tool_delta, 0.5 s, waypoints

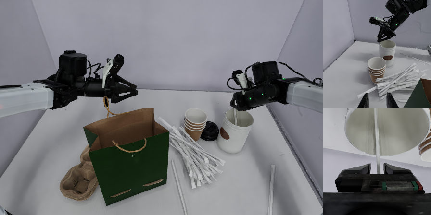R 300 495 602, -19 74 64, -95 3 -32, 24. L -79 387 525, 95 21 22, 22 0 -97, 22. Camera 676, 2 66 75, 100 -3 0

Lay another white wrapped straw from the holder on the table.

R498499506501498500480 L500500500500500500501
